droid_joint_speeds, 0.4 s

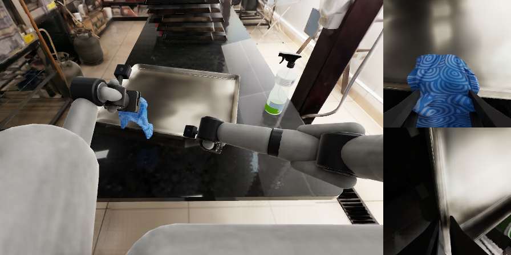R joints -39 10 -68 -82 0 73 -8, 548 -29 45, 50 -15 -85, 81 -25 53, 11. L joints -7 29 8 -120 34 72 0, 601 274 191, 71 -10 -69, -14 -99 0, 52. Torso joints 670. Base. Camera 65 60 608, 70 0 -71, 1 -100 0

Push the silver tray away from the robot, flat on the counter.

[0.00, 0.00, 0.00, 0.00, 0.00, 0.00, 0.00, 1.00, 0.00, 0.00, 0.00, 0.00, 0.00, 0.00, 0.00, 0.87, 0.000, 0.018, -0.010, 0.000]
